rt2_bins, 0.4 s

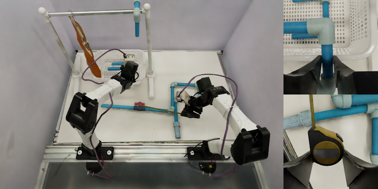R 206 -220 117, 7 44 -90, 98 -20 -2, 54. L 430 132 145, 81 5 -59, 3 -100 -4, 21. Camera -164 49 967, 49 0 -87, 0 -100 0

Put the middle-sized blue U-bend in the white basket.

0 128 128 128 128 128 128 166 132 127 136 127 123 128 255
